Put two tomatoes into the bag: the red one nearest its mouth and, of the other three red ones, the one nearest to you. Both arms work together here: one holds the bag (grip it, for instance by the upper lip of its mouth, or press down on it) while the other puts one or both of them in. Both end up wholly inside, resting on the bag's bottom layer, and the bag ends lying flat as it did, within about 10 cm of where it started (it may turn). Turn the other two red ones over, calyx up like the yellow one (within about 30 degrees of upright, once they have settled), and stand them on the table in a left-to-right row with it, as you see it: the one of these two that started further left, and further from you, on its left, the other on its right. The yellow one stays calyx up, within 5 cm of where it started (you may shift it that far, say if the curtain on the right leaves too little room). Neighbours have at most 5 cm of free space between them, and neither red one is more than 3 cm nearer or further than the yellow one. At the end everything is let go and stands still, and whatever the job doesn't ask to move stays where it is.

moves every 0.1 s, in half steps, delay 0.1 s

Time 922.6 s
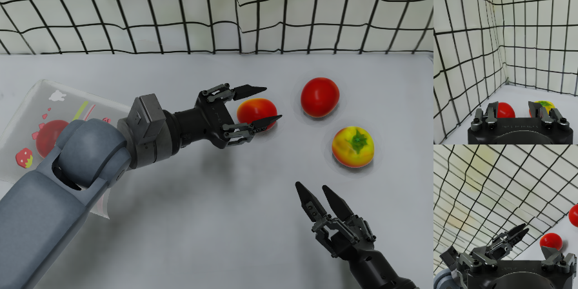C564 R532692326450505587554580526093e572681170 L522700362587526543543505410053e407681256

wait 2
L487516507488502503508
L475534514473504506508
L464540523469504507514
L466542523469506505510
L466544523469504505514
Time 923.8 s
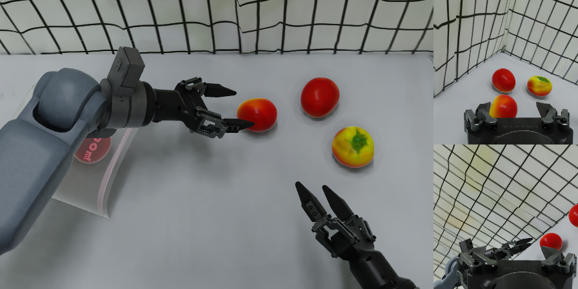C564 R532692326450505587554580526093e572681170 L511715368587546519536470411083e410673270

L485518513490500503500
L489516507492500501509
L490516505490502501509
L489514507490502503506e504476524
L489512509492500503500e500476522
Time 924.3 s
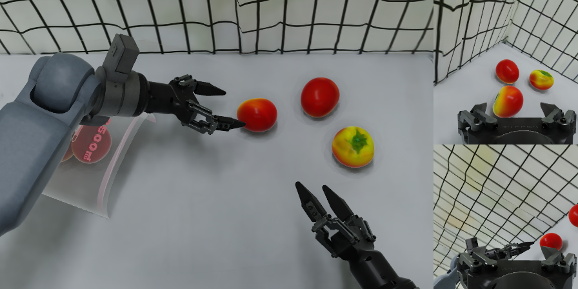C564 R532692326450505587554580526093e572681170 L509719369586549514535463414092e412669275

L487512507492500503500
L488514505492500501500
L492512505494502501500
L494510505494502501500
L495504506
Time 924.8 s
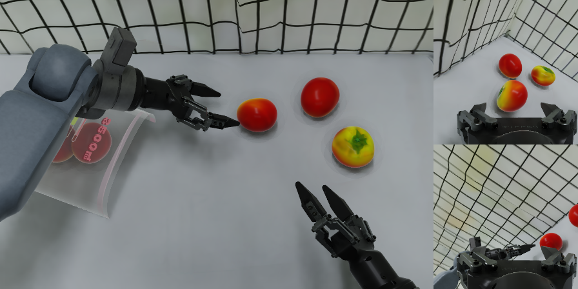C564 R532692326450505587554580526093e572681170 L506721370586551509534457416093e414666279

L498502502
hold
hold
L520512502488504499500
L540522501476508498500
L550528506482506498500
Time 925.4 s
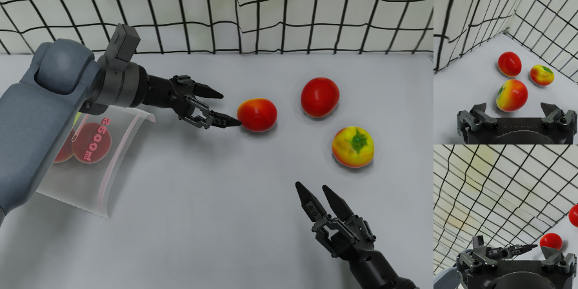C564 R532692326450505587554580526093e572681170 L512723370587550501530450419093e419664283

L537534511492500501500
L518526506
L520518502
L524518502
L522512498
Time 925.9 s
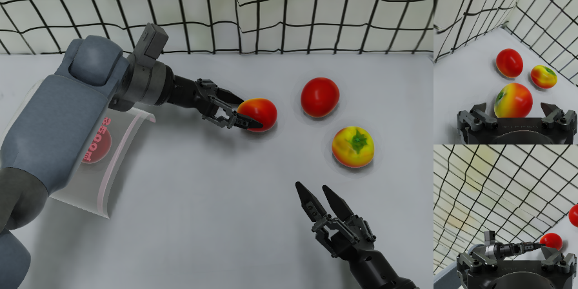C564 R532692326450505587554580526093e572681170 L519728371586550499530447421093e431663289

L508508499498500500460
L498506502500500500460e498492504
L500500500500500500470e496492504
L496500502500500500487
L498500502500500500488
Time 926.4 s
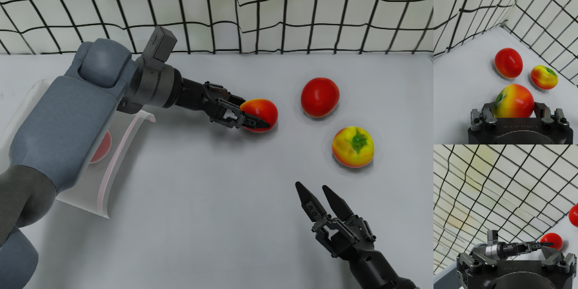C564 R532692326450505587554580526093e572681170 L520730371587550499530447421064e433662289

L500500502500500500488
hold
L500468500
L500440500
L504450500
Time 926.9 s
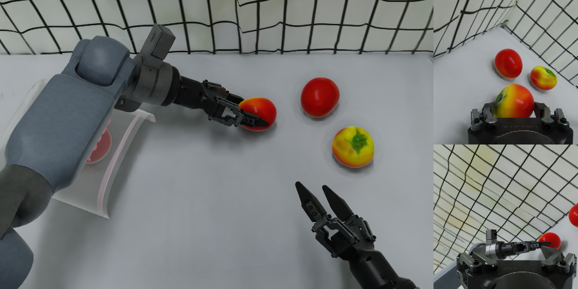C564 R532692326450505587554580526093e572681170 L519725371586551499531446422064e431662289

L510476499
L504498496
hold
hold
L524494480510498497490
L545488462518496496490
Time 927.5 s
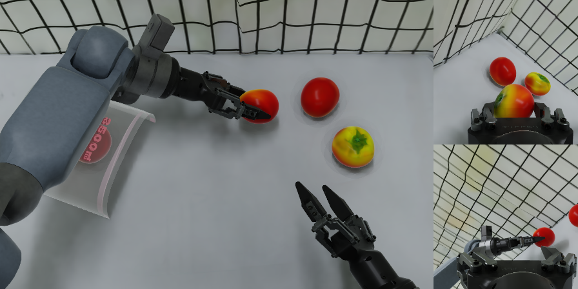C564 R532692326450505587554580526093e572681170 L521722371586550502532449420064e426663287

L542488459512502495490
L548480460514504495490
L547480462520498496490
L540488461514500495490e474514474
L544482460515500493490e478510478
